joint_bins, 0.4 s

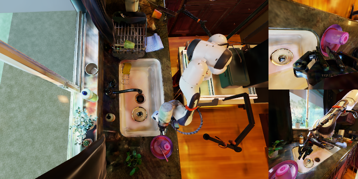R joints 15 27 40 -127 22 169 21, 356 534 72, -4 51 -86, -6 86 51, 35. Camera 569 446 1233, 0 -22 -98, -100 0 0

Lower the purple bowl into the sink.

145 144 116 140 127 134 128 74
